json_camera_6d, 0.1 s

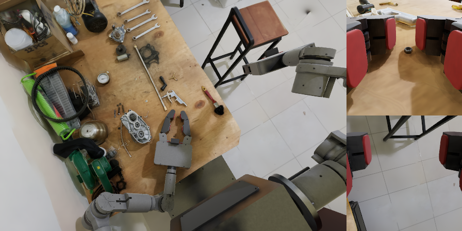R 392 -233 888, 13 -20 97, 94 -30 -19, 106. L 25 -12 1053, 11 -90 43, 99 14 3, 38. Camera 1056, 1 -18 -98
{"right": {"position": [0.392, -0.233, 0.888], "rotation": [-0.325, -0.934, -0.151, 0.937, -0.295, -0.187], "gripper": 0.106}, "left": {"position": [0.025, -0.012, 1.053], "rotation": [0.089, -0.419, -0.903, 0.990, 0.140, 0.032], "gripper": 0.038}}

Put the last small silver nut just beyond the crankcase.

{"right": {"position": [0.392, -0.233, 0.888], "rotation": [-0.325, -0.934, -0.151, 0.937, -0.295, -0.187], "gripper": 0.106}, "left": {"position": [0.025, -0.009, 1.051], "rotation": [0.088, -0.416, -0.905, 0.990, 0.140, 0.032], "gripper": 0.039}}
